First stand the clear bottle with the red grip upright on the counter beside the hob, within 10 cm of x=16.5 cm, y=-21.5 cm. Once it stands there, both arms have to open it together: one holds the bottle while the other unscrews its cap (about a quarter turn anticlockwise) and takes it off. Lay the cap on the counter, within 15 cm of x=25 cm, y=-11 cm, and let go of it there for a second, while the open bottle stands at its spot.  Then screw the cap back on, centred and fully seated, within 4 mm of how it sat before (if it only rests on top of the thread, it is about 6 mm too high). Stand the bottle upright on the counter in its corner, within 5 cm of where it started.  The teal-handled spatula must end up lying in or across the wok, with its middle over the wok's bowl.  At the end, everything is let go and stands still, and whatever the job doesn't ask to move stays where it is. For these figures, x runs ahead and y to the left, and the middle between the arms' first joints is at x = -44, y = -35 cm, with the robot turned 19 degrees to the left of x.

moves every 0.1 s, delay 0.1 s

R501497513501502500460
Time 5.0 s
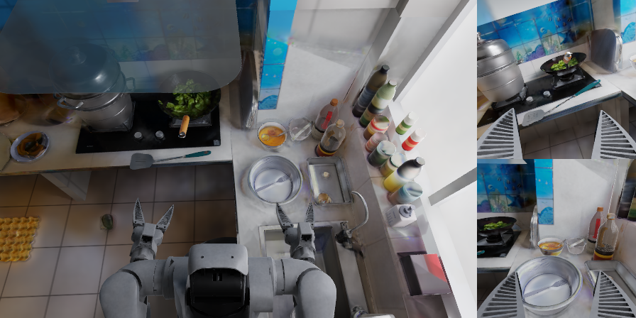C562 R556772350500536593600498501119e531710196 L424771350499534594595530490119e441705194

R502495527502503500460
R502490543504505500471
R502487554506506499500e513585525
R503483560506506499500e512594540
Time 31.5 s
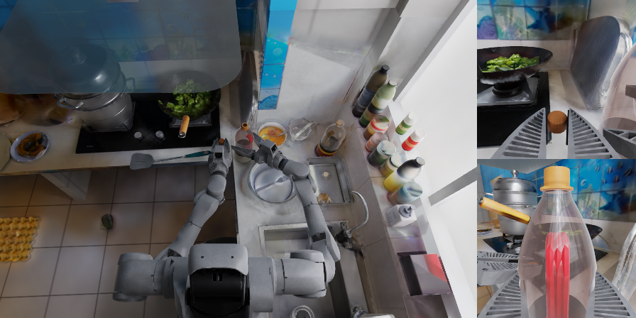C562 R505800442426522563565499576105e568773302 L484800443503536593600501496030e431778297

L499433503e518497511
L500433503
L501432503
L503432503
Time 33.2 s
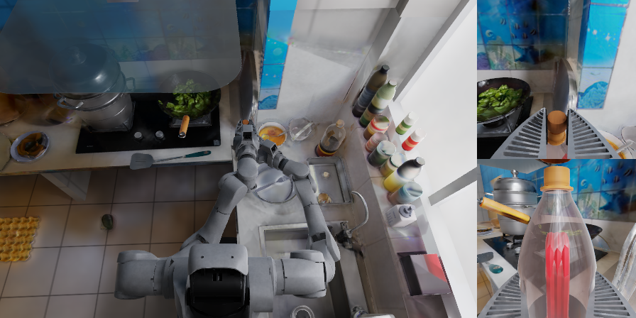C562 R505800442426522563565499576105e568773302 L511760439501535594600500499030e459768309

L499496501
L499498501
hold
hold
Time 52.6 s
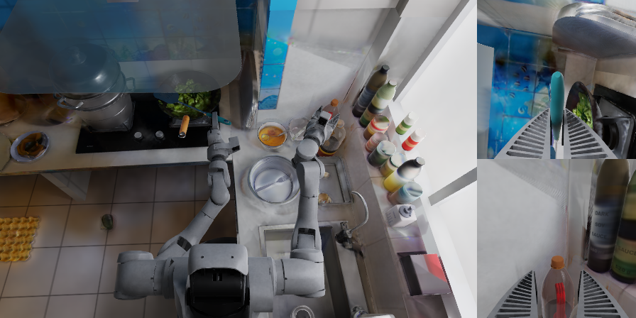C562 R604760452548531582586499449069e553772311 L477777462495512599514598489016e435773309

L505532540498512497490
L503530529499508498490
L501525520500505499490
L502519510
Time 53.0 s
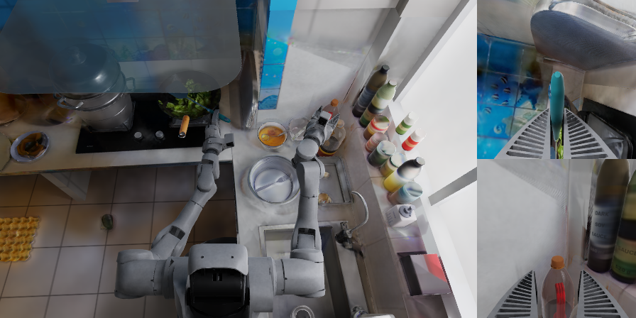C562 R604760452548531582586499450069e553772311 L479791474508514599515598485016e431770315

L500511506
L501507504
L501506503
L501502502
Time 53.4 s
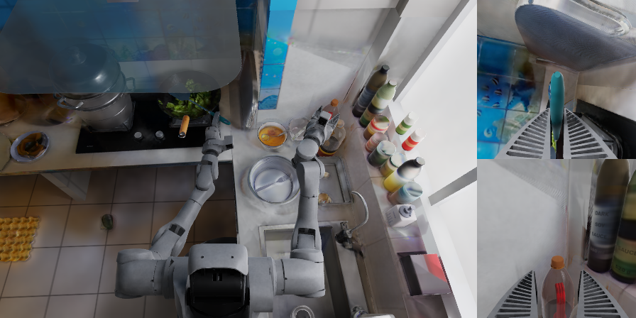C562 R604760452548531582586499450069e553772311 L479796475508514599514598485016e431769317

L501499502
L501497502
L500497501
L500497501
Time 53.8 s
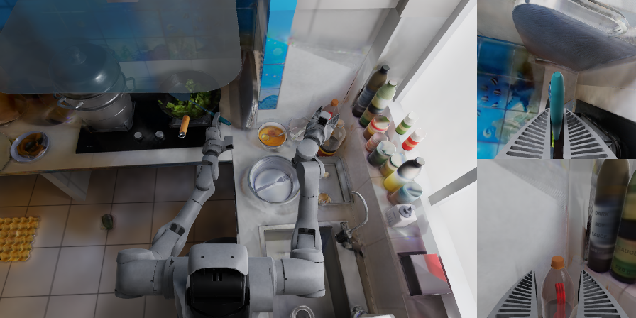C562 R604760452548531582586499450069e553772311 L479797475509514599515598485016e431769318

L500497501
L500497501
L500498501
hold
hold
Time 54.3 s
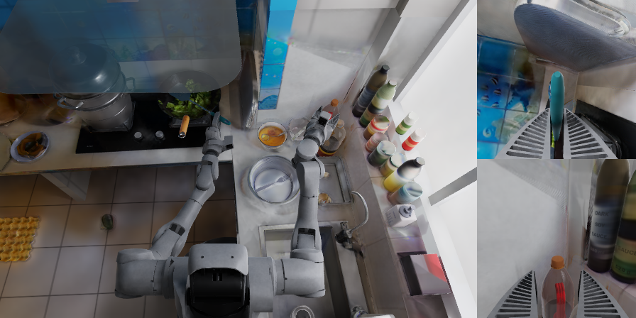C562 R604760452548531582586499450069e553772311 L479796475509514599515598485016e431769318

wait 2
L500500500500500500540
L500500500500500500540
L500500500500500500538
L500500500500500500513
L500500500500500500505
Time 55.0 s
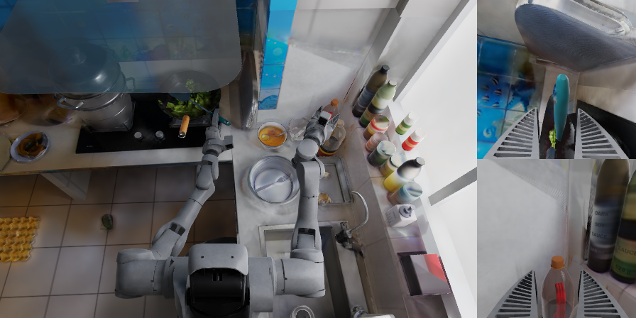C562 R604760452548531582586499450069e553772311 L479796475509514599515598485060e431769318

hold
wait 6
L499499490
L498498480
L496501469
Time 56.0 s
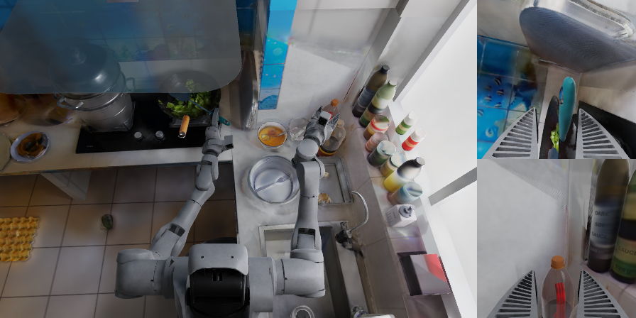C562 R604760452548531582586499450069e553772311 L479794472509513599516598486060e430771314

L496502464
L495501456
L495501450
L495503457
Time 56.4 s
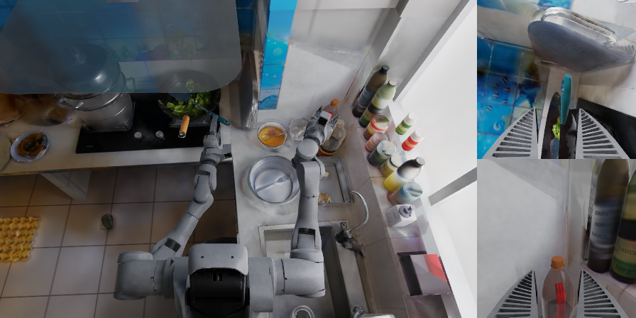C562 R603760452548531582586499450069e553772311 L477791457509513599516598486060e426776302

L496504466
L497504481
L499505492
L499503498
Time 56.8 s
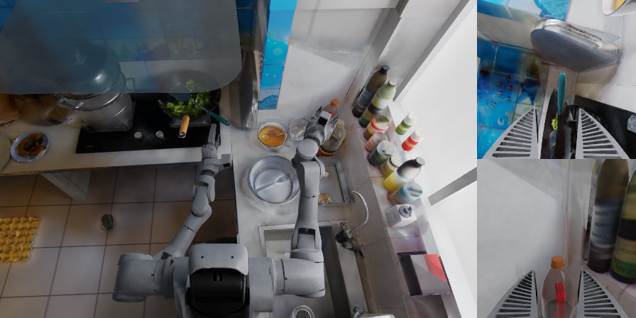C562 R603760452548531582586499450069e553772311 L476792449509513599516598485060e424778293

L499502498
L499502498
L499502498
L500502499
hold
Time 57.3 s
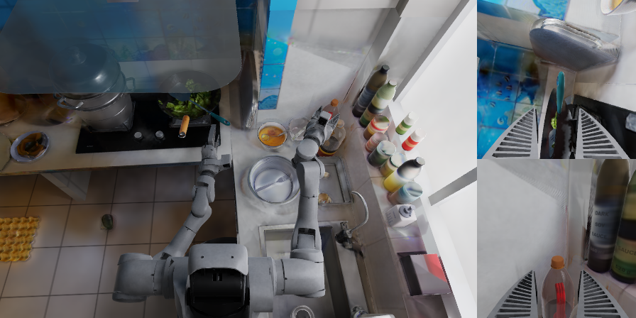C562 R603760452548531582586499450069e553772311 L476792448509514599516598485060e424778293

hold
hold
hold
hold
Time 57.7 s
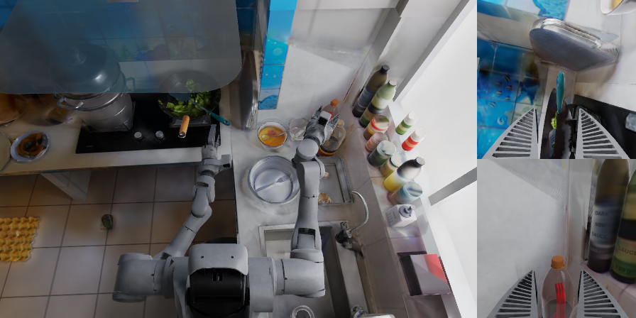C562 R603760452548531582586499450069e553772311 L476792448509514599516598485060e424778293

hold
hold
hold
hold
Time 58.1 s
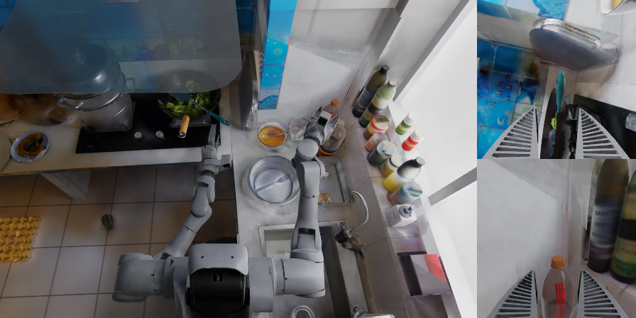C562 R603760452548531582586499450069e553772311 L476792448509514599516598485060e424778293

hold
hold
hold
hold
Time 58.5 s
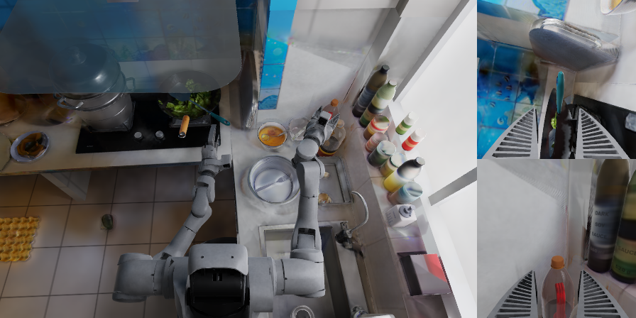C562 R603760452548531582586499450069e553772311 L476792448509514599515598485060e424778293

done
